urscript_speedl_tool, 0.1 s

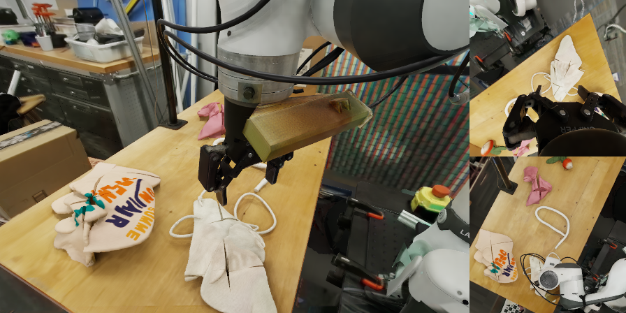R 24 259 276, -2 100 1, -88 -1 -47, 84. Camera 406, 1 57 82, 100 -2 0

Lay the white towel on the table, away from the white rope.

speedl(in_tool([0.002, -0.001, -0.011, 0.00, 0.00, 0.00]), a=5)
rq_move(0)
